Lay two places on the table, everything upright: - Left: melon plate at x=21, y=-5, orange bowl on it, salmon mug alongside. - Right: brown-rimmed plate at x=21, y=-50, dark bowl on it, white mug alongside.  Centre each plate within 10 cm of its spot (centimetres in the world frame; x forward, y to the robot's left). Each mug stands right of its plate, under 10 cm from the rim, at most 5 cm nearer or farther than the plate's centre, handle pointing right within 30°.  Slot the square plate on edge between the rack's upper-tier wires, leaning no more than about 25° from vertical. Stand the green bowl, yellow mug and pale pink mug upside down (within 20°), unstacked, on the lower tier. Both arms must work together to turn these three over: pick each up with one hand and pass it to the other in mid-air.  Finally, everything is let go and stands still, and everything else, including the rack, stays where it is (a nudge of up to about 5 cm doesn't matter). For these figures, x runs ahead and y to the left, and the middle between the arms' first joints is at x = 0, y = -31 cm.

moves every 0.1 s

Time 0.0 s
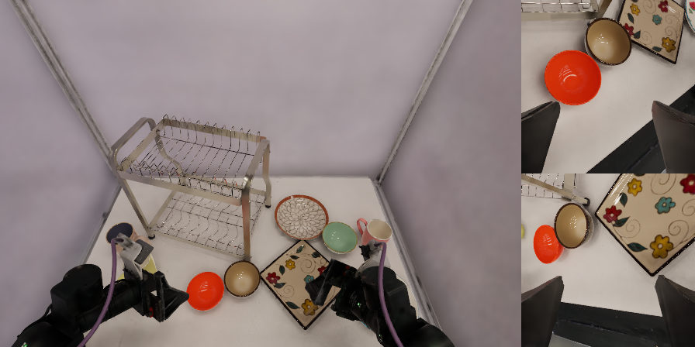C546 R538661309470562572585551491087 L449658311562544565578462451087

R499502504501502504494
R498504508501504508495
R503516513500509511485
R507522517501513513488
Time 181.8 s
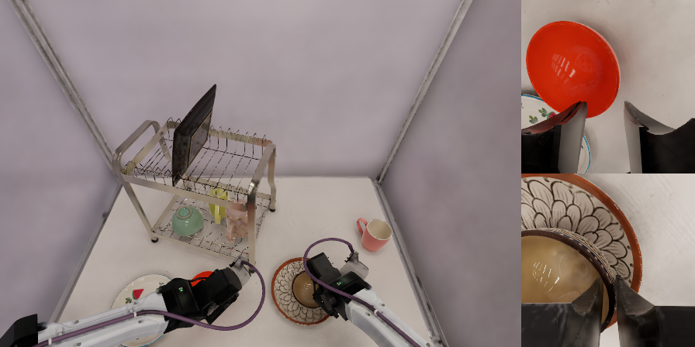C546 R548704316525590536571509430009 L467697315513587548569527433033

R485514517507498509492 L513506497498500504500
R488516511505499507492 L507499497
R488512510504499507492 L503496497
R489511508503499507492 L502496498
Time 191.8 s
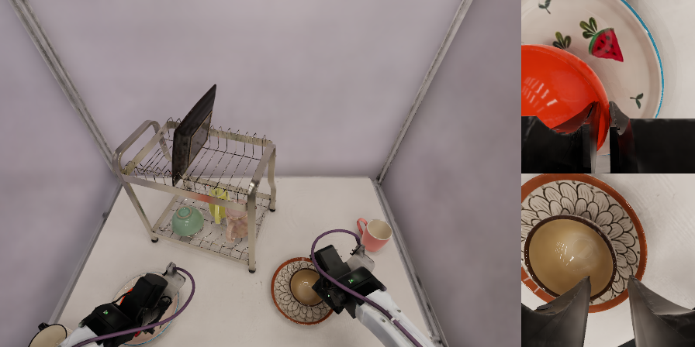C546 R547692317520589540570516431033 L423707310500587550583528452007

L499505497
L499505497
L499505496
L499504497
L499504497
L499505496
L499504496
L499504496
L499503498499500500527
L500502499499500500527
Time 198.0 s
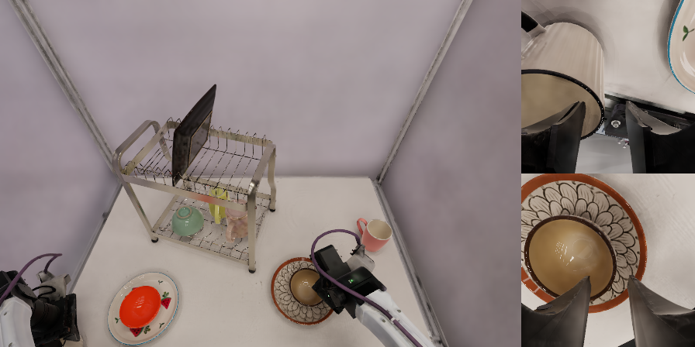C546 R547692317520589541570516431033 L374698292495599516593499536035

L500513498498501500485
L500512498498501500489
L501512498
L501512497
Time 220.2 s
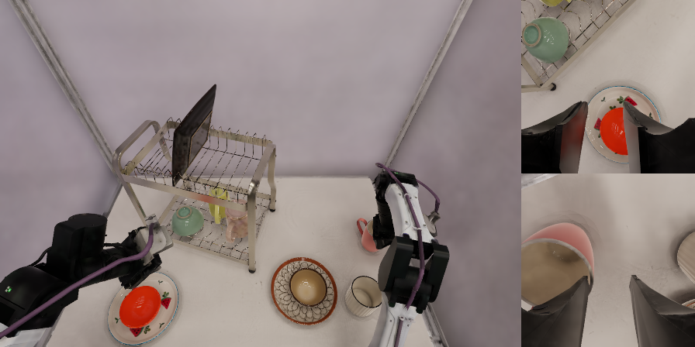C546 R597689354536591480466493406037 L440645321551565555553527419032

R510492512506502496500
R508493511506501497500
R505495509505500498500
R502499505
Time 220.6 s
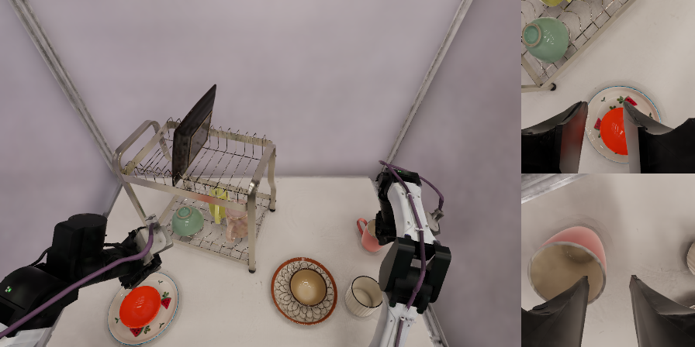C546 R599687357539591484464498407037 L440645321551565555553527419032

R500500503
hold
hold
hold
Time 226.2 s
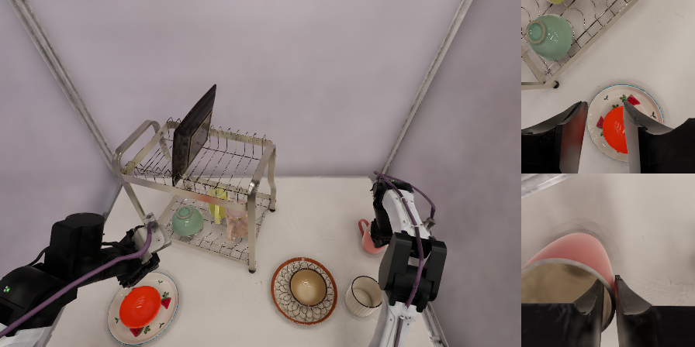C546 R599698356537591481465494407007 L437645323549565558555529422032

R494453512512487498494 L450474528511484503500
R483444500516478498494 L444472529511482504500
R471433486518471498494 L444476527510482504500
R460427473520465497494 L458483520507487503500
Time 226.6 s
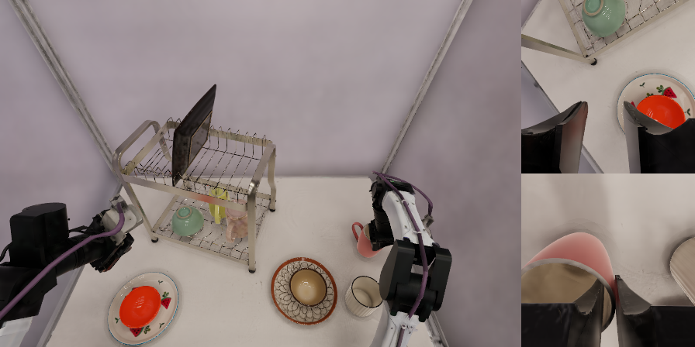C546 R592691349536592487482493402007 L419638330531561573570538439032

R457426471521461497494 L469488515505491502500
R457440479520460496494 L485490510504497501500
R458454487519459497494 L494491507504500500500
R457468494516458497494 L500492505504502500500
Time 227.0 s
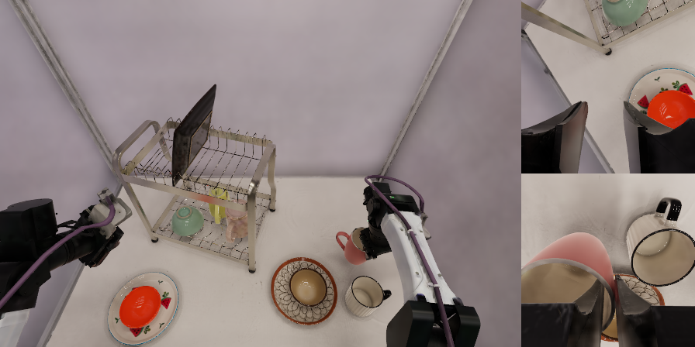C546 R577676336535593508521501402007 L413637332525561575573540444032

R456474497515458497494 L501493505503502500500
R455475499516458498494 L500493505503501499500
R454474500517458498494 L500493504503501499500
R454473500518459499494 L500494504503501499500
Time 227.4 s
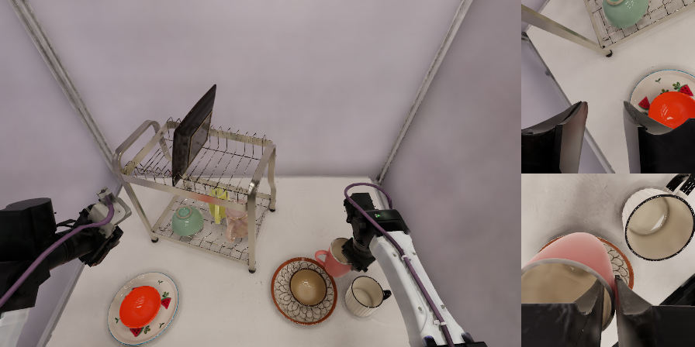C546 R563674329528594521559501419007 L413636333526560576572540444032

R453472501518459500494 L500496503
R452473502518459501494 L501497502
R451474502518459502494 L500498501
R449474502518459503494
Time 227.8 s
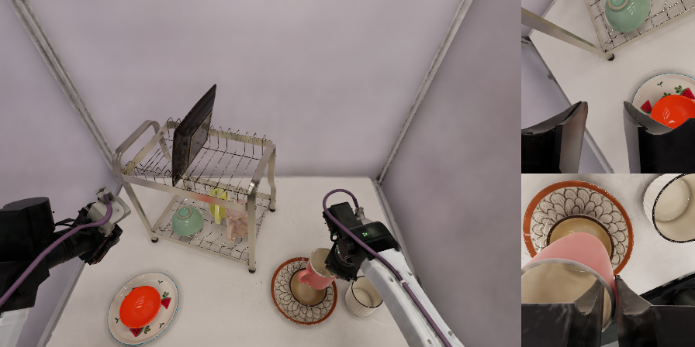C546 R549671323516593532586503450007 L414635333527558577572541444032

R447474501518459504494
R446473501518459505494
R445473501518459507494
R444472501517458508494
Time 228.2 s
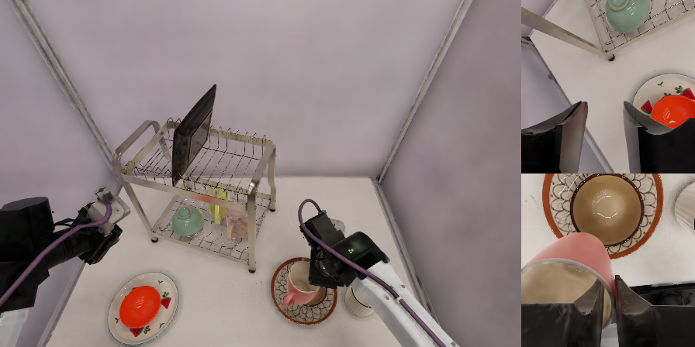C546 R535669317501593537599504489007 L414635333527558577572541444032

R442471500517458509494
R439468500517458510494
R437466500517458512494
R435464501516458513494
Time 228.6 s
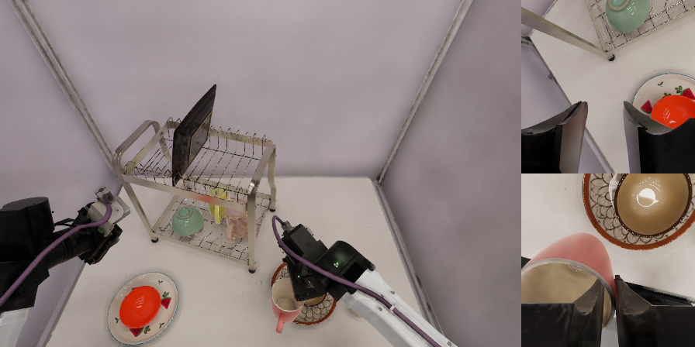C546 R522668310486593533595504530007 L414635333527558577572541444032

R434464501515457513494
R433465498514457513494
R433466496513456514494
R433465494512456515494
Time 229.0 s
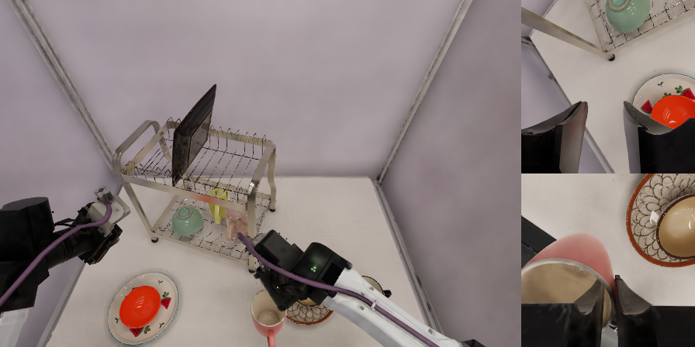C546 R508666304473593524575505566007 L414635333527558577572541444032

R432465493511456516494
R430466495511455516494
R429469495511454516494
R431479500509454515494
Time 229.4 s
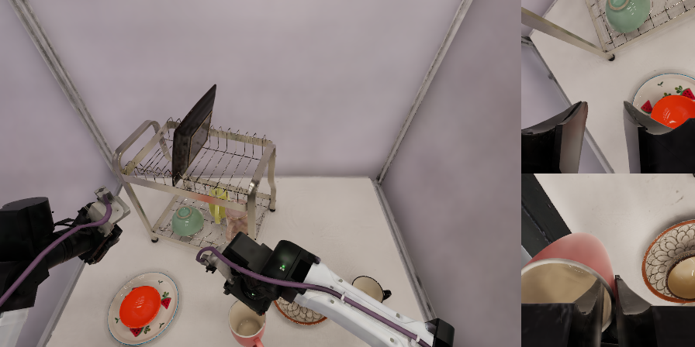C546 R492664301463592511542506591007 L414635333527558577572541444032

R433488504507454513494
R437502511504455508494
R440511516503455505494
R443519520501458503494
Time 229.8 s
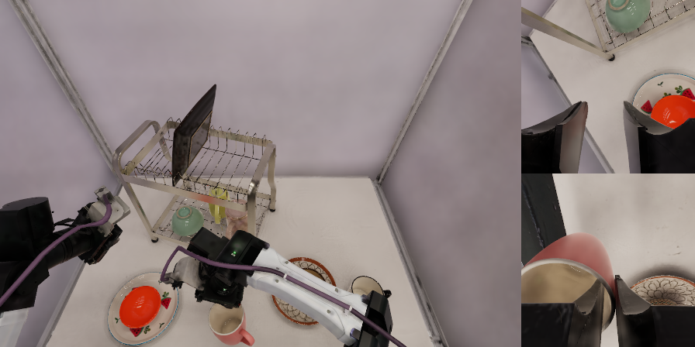C546 R477672304468594493504509600007 L414635333527558577572541444032

R446522522499460503494
R430513534507466513494
R413503545513471524494
R420497541515479528494
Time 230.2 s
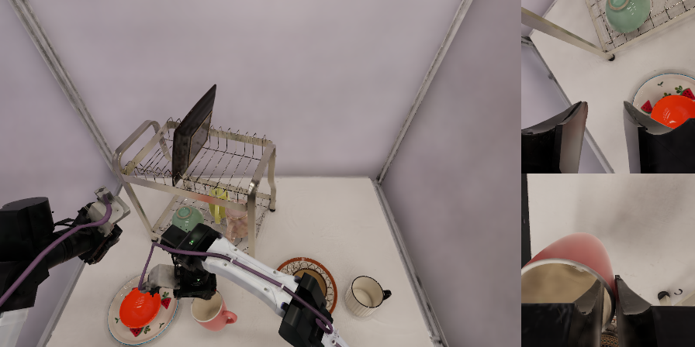C546 R459686314472595484474508596007 L414635333527558577572541444032

R433493533514485528494
R464497514508490518494
R482501502504494512494
R487501499502496510494
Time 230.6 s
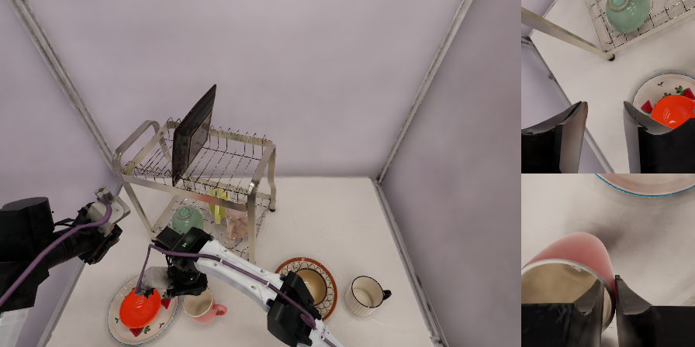C546 R453696317470594484466506594007 L414635333527558577572541444032

R486494500503497512494
R479478506506498517494
R477480507506498517494
R477484507505498517494
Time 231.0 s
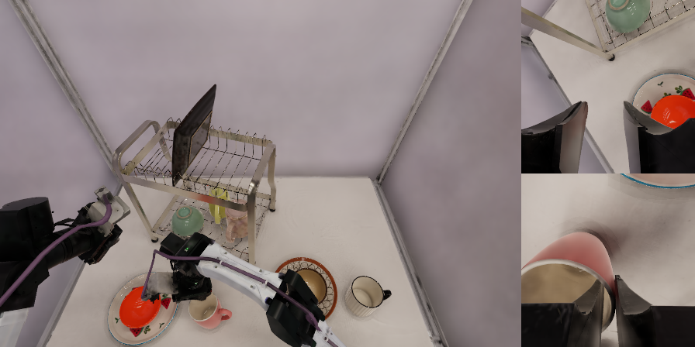C546 R455700316472594483466507594007 L414635333527558577572541444032

R476488507505498516494
R480493504504498513494
R483499501502498511494
R483499502502498510494
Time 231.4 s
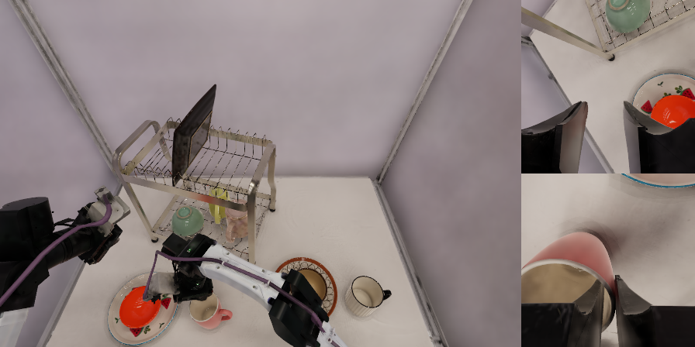C546 R456700316470594484466505594007 L414635333527558577572541444032

R483499503502498510494
R483498503502498509494
R483498503502498509494
R483499503502498509494
R483498503502498509494
R483499503502498509494
R483498503502498509494
R483498503502498509494
R483498503502498509494
R483498503502498509494
R483498503502498509494
R483498503502498509494
R483494503502497509494
R482491503502497509494
R481488503502495509494
R480486503502494509494
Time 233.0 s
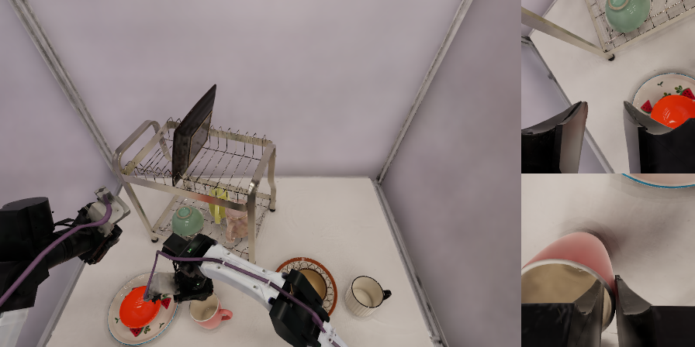C546 R455700316470594483465505594007 L414635333527558577572541444032

R480486503502493509494
R479487502502492510494
R480488502502493510494
R480489502502494510494
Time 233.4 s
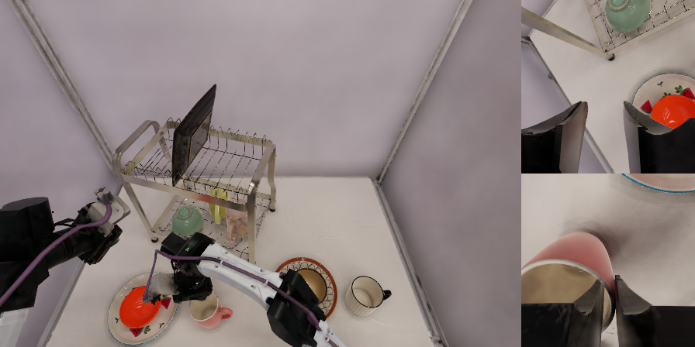C546 R455700316471594482461506592007 L414635333527558577572541444032

R480490502502495510494
R480493502502496510494
R480494502502497510494
R480496503502497510494
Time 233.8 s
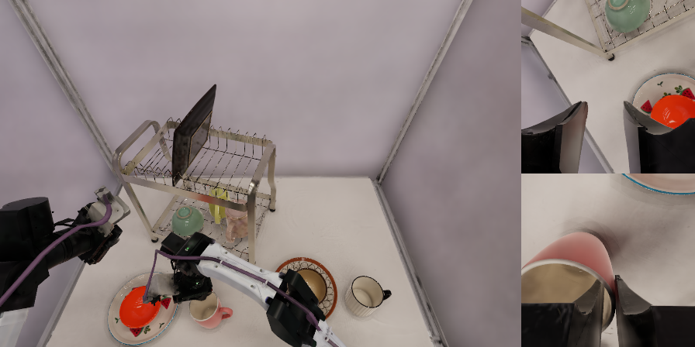C546 R455700316471594481460506592007 L414635333527558577572541444032

R480498502502497510494
R480500502502497510494
R480500502502497510494
R480500503502497510494
R480500502502497510494
R480500502502497510494
R480500502502497510494
R480500502502497510494
R480500502502497510494
R481500502502497510494
R481500503502497510494
R480500502502497510494
R480500502502497510494
R480500503502497510494
R480500502502497510494
R480493503502497510494
R480486503502497510494
R479481503502499510494
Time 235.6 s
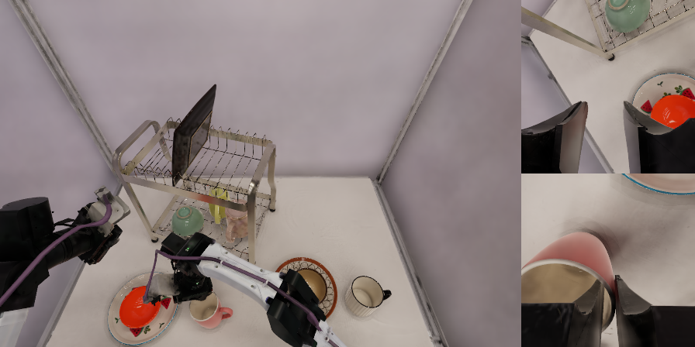C546 R455700316471594481460506591007 L414635333527558577572541444032

R478476503502500510494
R476475504502503510494
R475474504503504511494
R476475503503506511494
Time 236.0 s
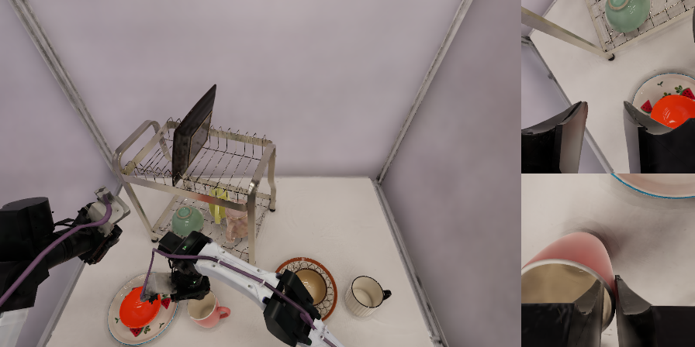C546 R453700316472594481462507592007 L414635333527558577572541444032

R478475503503506511494
R479478504504505511494
R479480505504503511494
R479483506505502511494
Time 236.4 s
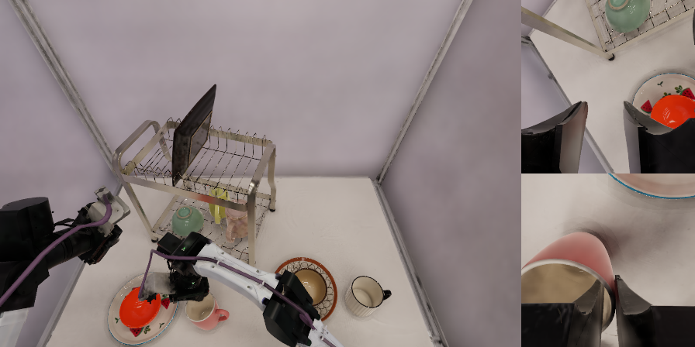C546 R453700316472594481465509593007 L414635333527558577572541444032

R479486507505501512494
R479489507505501512494
R480492506505501511494
R480492506505501511494
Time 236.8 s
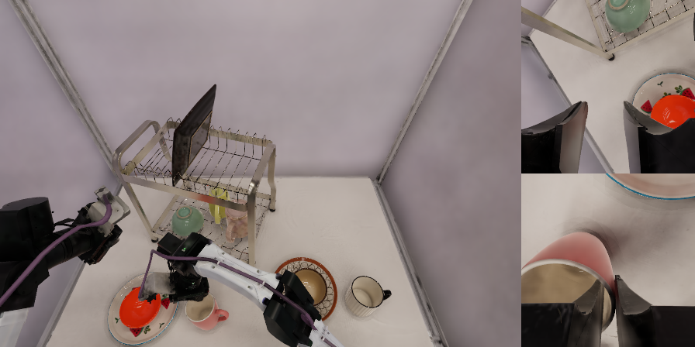C546 R453700316471594481465508593007 L414635333527558577572541444032

R480494506505501511494
R480496507505501511494
R480498507505500510494
R480499507504500510494
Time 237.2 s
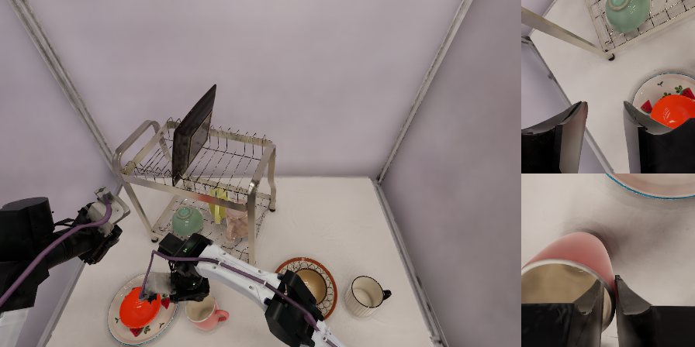C546 R453700315470594482466507594007 L414635333527558577572541444032

R480499507504500510494
R479499507504500510494
R479499507504500510494
R479499507504500509494
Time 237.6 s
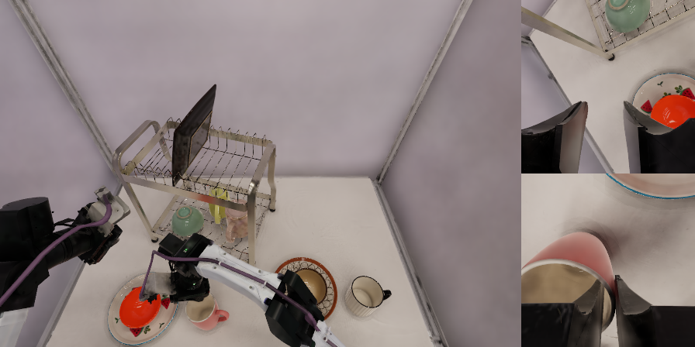C546 R453700315470594482466507594007 L414635333527558577572541444032

R479499507504500509494
R479499507504500509494
R479499507504500510494
R479499507504500509494
R479499507504500509494
R479499507504500509494
R479499507504500509494
R479499507504500509494
R479499507504500509494
R500500500500500500494
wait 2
R498500501
R498500501
R498500501
R498500501
R498500501
R498500501
R498500501500500501527
R498500501500500501527
R498499501501500501524
R494494503502500504500
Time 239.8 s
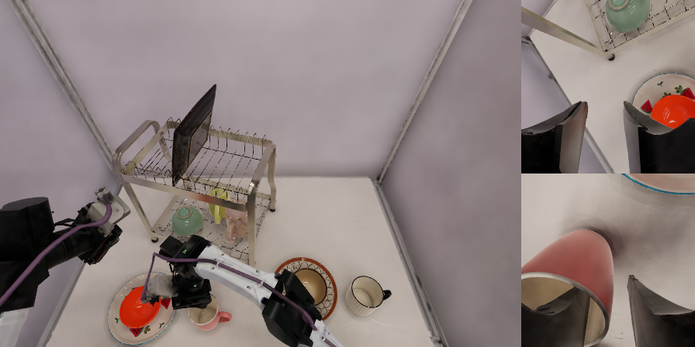C546 R455703315473594480466511594033 L414635333527558577572541444032

R493489504503500505500
R493489503503500505500
R494489503503500504500
R505490496500500499500
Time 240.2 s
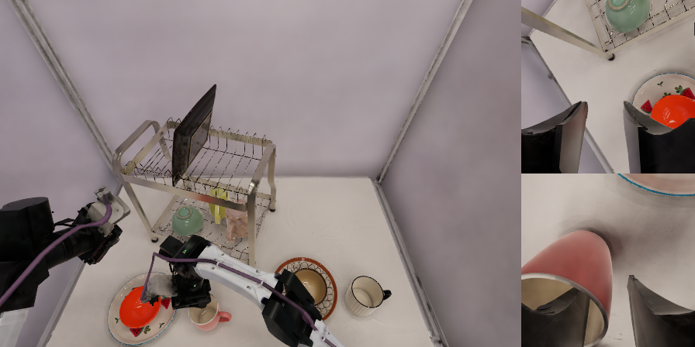C546 R454703315473594480466510594033 L414635333527558577572541444032

R516491490497500494500
R516483490497500494500
R514474491497500495500
R514466491497500494500
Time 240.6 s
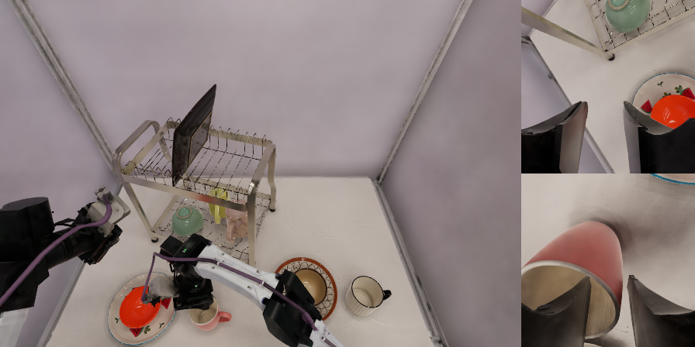C546 R457700313476595478467513593033 L414635333527558577572541444032

R515463491496500494500
R502471498499500498500
R489484506501500502500
R482492510503500504500
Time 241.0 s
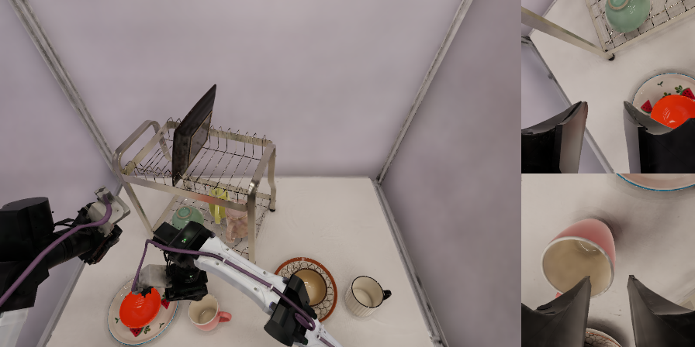C546 R452686316468593482466506594033 L414635333527558577572541444032

R482492511503501505500
R502493498500501499500
R516493490498502496500
R523497485498503496500
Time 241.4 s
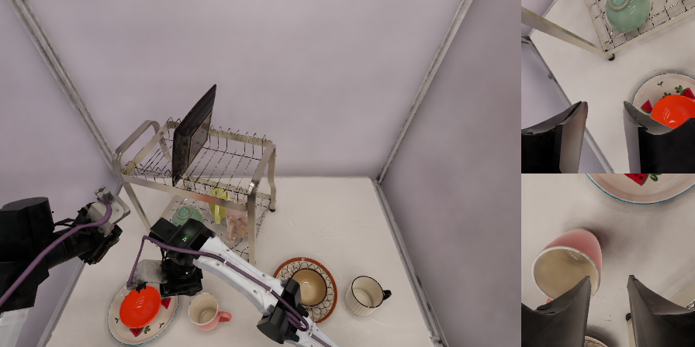C546 R450684317465592484466503594033 L414635333527558577572541444032

R525497483499505498500
R525484486504506505500
R506464498511506517500
R508452508513506519500
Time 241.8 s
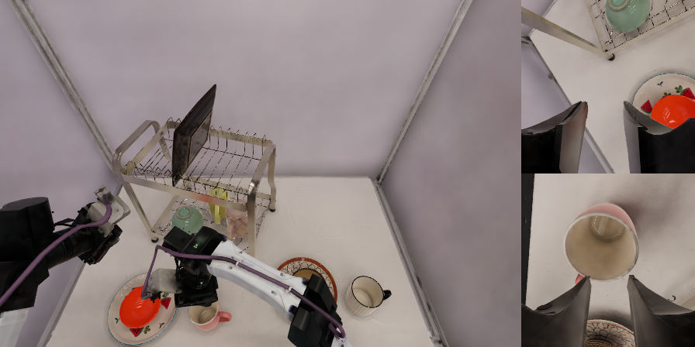C546 R462682310467593484470505595033 L414635333527558577572541444032

R518448513511507516500
R526439520512508515500
R534432525512509515500
R537427531516510517500
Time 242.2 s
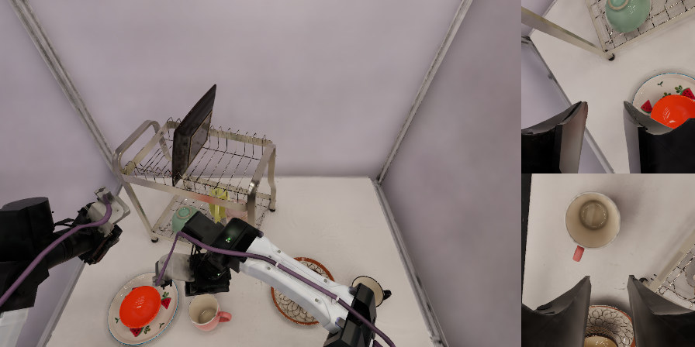C546 R469664314450587497477490597033 L414635333527558577572541444032

R537424533518511518500
R540427524519510519500
R543430517519510519500
R548435509518509519500
